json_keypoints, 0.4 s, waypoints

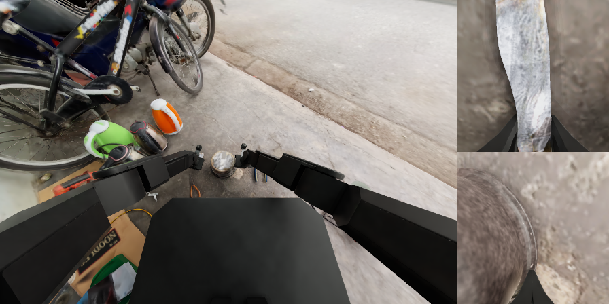R 528 -25 29, 9 37 -92, 3 -93 -37, 0. L 528 222 15, 10 -3 -99, -24 -97 0, 28. Base. Camera 217 24 752, 49 1 -87, 0 -100 -1
{"right": {"points": [517.6, -70.2, 140.3, 527.9, -16.1, 33.2, 528.6, -34.7, 25.8]}, "left": {"points": [515.8, 225.1, 133.9, 522.4, 198.2, 14.7, 533.9, 244.9, 14.6]}, "base": [0.0, 0.0, 0.000]}

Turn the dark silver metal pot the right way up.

{"right": {"points": [517.9, -70.2, 140.5, 528.3, -16.1, 33.4, 529.0, -34.7, 26.0]}, "left": {"points": [514.3, 215.3, 150.0, 518.2, 180.7, 30.7, 533.3, 243.8, 30.5]}}
